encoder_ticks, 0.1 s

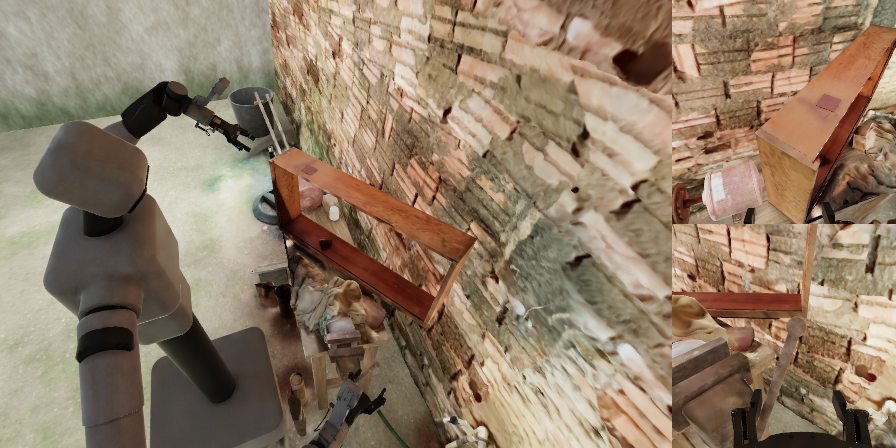R joints -11 57 -7 -79 49 -9 34, 485 -369 100, 81 50 -32, 52 -85 -1, 70. L joints 73 62 -100 -117 -69 57 -43, 357 422 410, 74 -32 -60, -39 -92 1, 70. Camera 294 -616 1017, 25 65 -71, 94 -35 0
1924,2699,1969,1154,2601,1951,2435,70,2878,2756,911,720,1263,2698,1564,70

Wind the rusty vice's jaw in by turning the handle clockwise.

2129,2604,1872,1358,2529,1928,2500,70,2878,2756,911,720,1263,2698,1564,70
